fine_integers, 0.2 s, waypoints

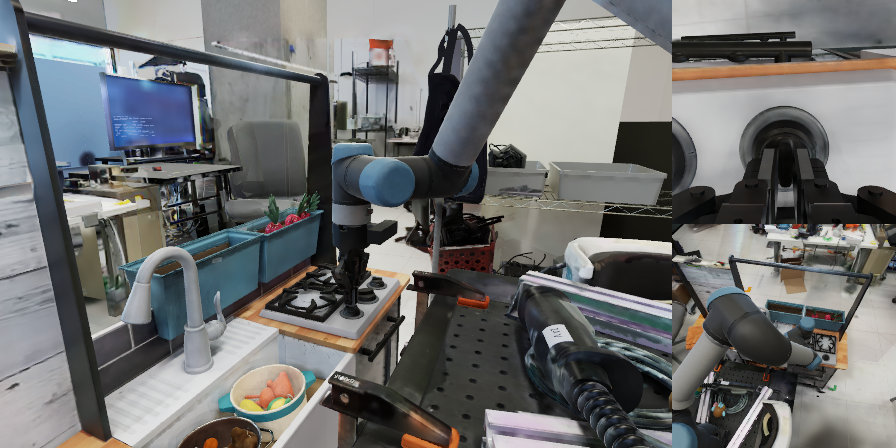R 586 -307 164, 0 0 -100, 1 100 0, 8. Camera 274 355 502, 45 -86 -25, -89 -46 0
58560,-30703,16436,-148,-31372,-56,792

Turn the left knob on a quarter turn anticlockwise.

58647,-30701,16537,5385,-30881,-56,2186
